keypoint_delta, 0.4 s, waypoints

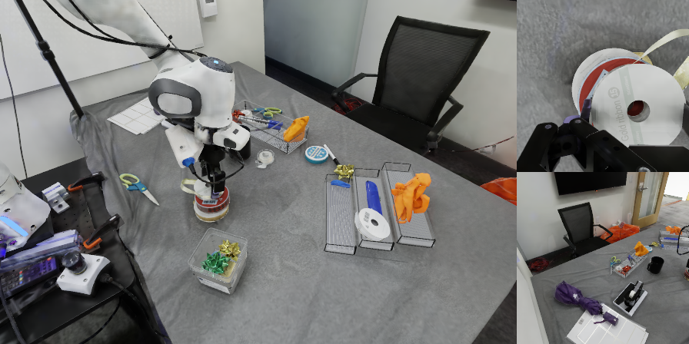R -161 553 550, -19 98 -7, -42 -2 91, 82. Camera 624, -3 67 74, 100 4 0

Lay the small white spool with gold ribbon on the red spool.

R505512498484498532518501459
